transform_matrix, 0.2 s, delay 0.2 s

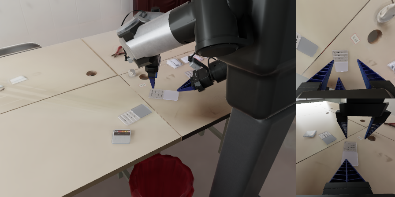R 301 34 48, 50 70 -50, 81 -58 0, 0. L 403 96 55, 0 0 -100, 74 -67 0, 81. Camera -401 645 727, 66 -42 -62, -54 -84 1
right matrix: 0.290 0.814 0.503 0.301 0.413 -0.581 0.701 0.034 0.863 0.005 -0.504 0.048; gripper: 0.000
left matrix: 0.667 0.745 -0.001 0.403 0.745 -0.667 -0.003 0.096 -0.003 0.002 -1.000 0.055; gripper: 0.081

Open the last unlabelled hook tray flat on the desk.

right matrix: 0.296 0.814 0.500 0.296 0.409 -0.581 0.703 0.016 0.863 -0.003 -0.505 0.073; gripper: 0.041
left matrix: 0.667 0.745 -0.001 0.397 0.745 -0.667 -0.003 0.115 -0.002 0.001 -1.000 0.080; gripper: 0.082
